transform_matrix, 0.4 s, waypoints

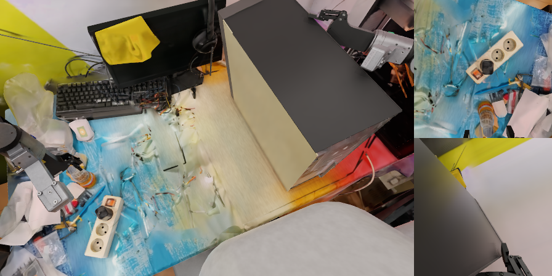R 487 -362 446, 75 66 0, 29 -33 90, 31. L 443 337 228, -1 1 -100, -34 94 1, 59. Camera 119 68 832, 42 -18 -89, -39 -92 0
right matrix: -0.595 0.286 0.751 0.487 0.677 -0.327 0.660 -0.362 0.434 0.901 0.001 0.446; gripper: 0.031
left matrix: -0.940 -0.342 -0.011 0.443 -0.342 0.940 0.006 0.337 0.009 0.009 -1.000 0.228; gripper: 0.059

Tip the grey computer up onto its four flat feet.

right matrix: -0.598 0.272 0.754 0.484 0.658 -0.370 0.656 -0.385 0.457 0.888 0.042 0.443; gripper: 0.000
left matrix: -0.939 -0.343 -0.013 0.443 -0.343 0.939 0.005 0.337 0.010 0.009 -1.000 0.228; gripper: 0.060
